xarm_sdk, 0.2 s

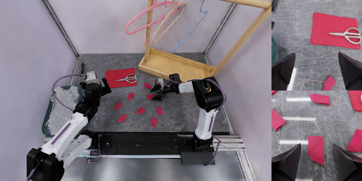R 336 -58 30, -5 95 -30, 100 5 -2, 63. L 313 274 183, 92 14 -36, 21 -97 14, 84. Camera -99 27 857, 49 4 -87, 3 -100 -3
right.set_servo_cartesian([336.1, -57.6, 30.4, -176.0, -72.7, 89.0])
right.set_gripper_position(631)
left.set_servo_cartesian([312.6, 273.6, 182.6, 158.0, -67.3, 32.4])
left.set_gripper_position(850)

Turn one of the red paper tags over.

right.set_servo_cartesian([333.8, -58.9, 14.3, -178.0, -72.8, 90.6])
right.set_gripper_position(629)
left.set_servo_cartesian([312.5, 273.6, 182.5, 158.1, -67.3, 32.3])
